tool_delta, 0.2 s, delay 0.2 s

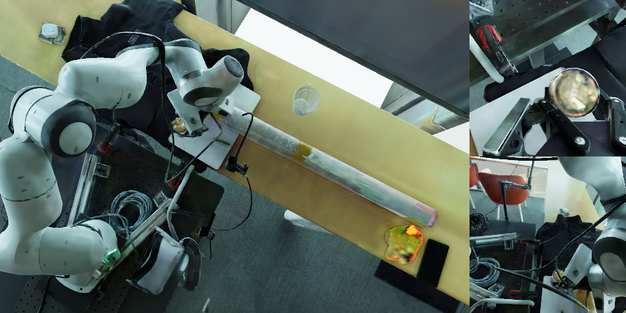R -166 1394 280, -50 81 -32, -54 0 84, 61. Camera 1480, 1 99 13, 100 -1 0

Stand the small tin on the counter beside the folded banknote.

R560622505484502523490
